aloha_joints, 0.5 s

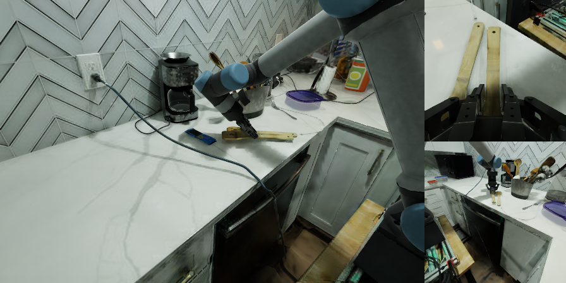R joints -179 -52 91 -97 -123 138, 545 5 35, -43 -55 -71, -79 61 0, 24. Camera 76 604 456, 65 -54 -54, -62 -78 3
[-3.130, -0.909, 1.584, -1.696, -2.150, 2.409, 0.28]

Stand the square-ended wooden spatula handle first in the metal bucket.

[-3.174, -1.051, 1.713, -1.785, -2.099, 2.334, 0.00]
